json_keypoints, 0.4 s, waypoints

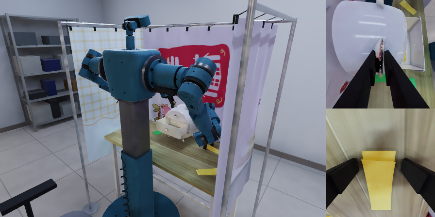R 470 -245 12, 0 1 -100, 98 -19 0, 71. L 462 73 266, 0 -53 -85, -100 -1 1, 12. Camera -692 -782 750, 72 60 -34, 64 -77 0
{"right": {"points": [470.2, -245.7, 132.2, 424.9, -236.5, 12.4, 514.7, -253.4, 12.1]}, "left": {"points": [462.2, 136.6, 367.9, 446.1, 72.7, 266.3, 478.1, 73.0, 266.1]}}

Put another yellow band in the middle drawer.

{"right": {"points": [469.8, -245.7, 131.8, 444.7, -240.3, 11.9, 494.2, -249.7, 11.7]}, "left": {"points": [463.9, 139.1, 367.9, 450.5, 75.3, 266.3, 477.7, 75.7, 266.1]}}
